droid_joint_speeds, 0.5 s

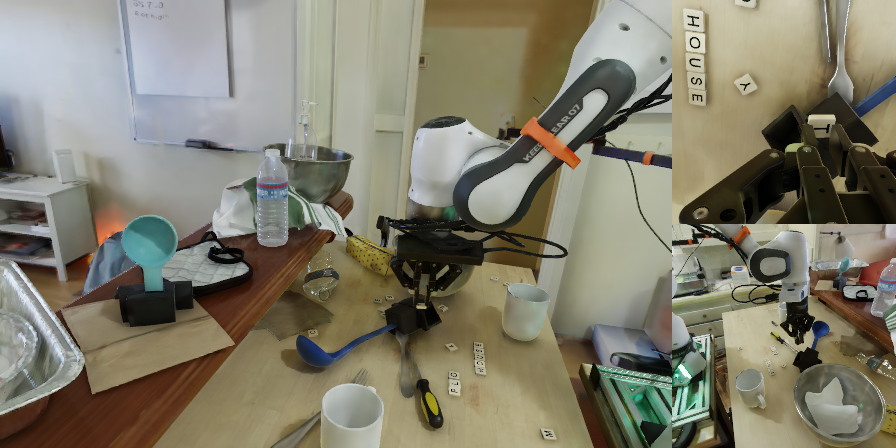R joints -8 -2 -9 -146 -15 145 77, 439 -152 104, 0 -15 -99, 99 14 -2, 17. Camera 416 598 514, 24 -91 -34, -96 -27 4

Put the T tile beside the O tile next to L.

[0.01, 0.01, 0.00, -0.40, 0.39, 0.34, -0.12, 0.91]
